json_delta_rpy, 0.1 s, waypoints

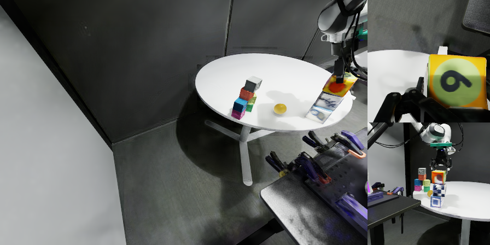R 370 -321 219, -43 -14 -89, -28 96 -1, 88. Camera 132 545 598, 65 -26 -71, -43 -90 -7

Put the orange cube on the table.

{"arm": {"position": {"x": 0.4, "y": 5.0, "z": -13.1}, "rotation": {"roll": 1.3, "pitch": -1.8, "yaw": -1.0}}}
